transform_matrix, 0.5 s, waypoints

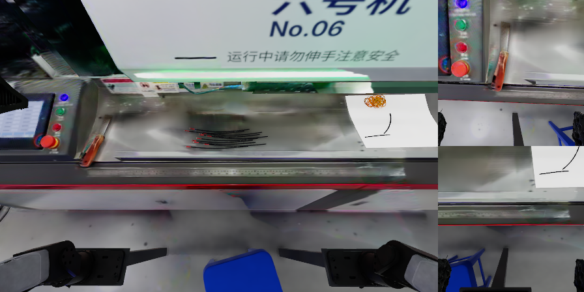R 193 -407 312, 47 -1 -88, -2 -100 0, 94. L 270 409 314, 47 2 -88, 3 -100 0, 94. Camera 55 12 560, 46 1 -89, 0 -100 -1
right matrix: 0.882 -0.016 0.471 0.193 -0.014 -1.000 -0.007 -0.407 0.471 -0.001 -0.882 0.312; gripper: 0.094
left matrix: 0.880 0.034 0.474 0.270 0.030 -0.999 0.016 0.409 0.475 0.001 -0.880 0.314; gripper: 0.094

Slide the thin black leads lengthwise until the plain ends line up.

right matrix: 0.847 0.020 0.531 0.200 0.012 -1.000 0.020 -0.387 0.531 -0.011 -0.847 0.280; gripper: 0.080
left matrix: 0.855 -0.128 0.502 0.271 -0.093 -0.991 -0.094 0.376 0.509 0.034 -0.860 0.278
